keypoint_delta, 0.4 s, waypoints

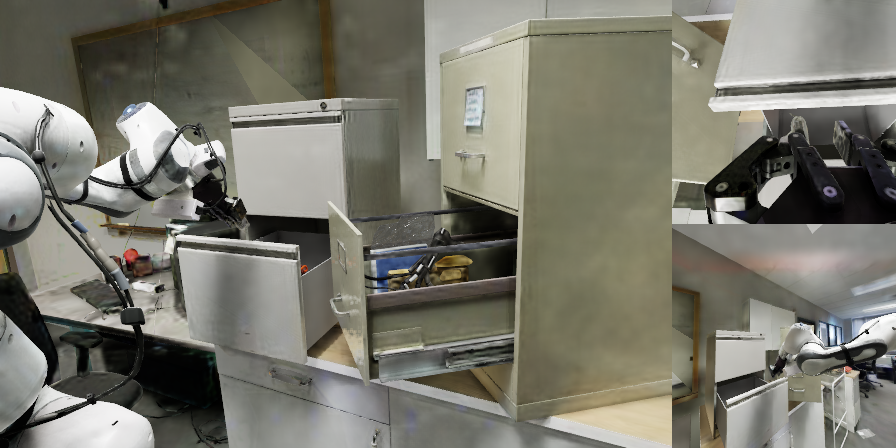R -245 231 1026, 37 76 53, -82 0 57, 34. Camera 634, -1 23 97, 100 6 0

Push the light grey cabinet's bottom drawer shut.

R485567466514486507508485514
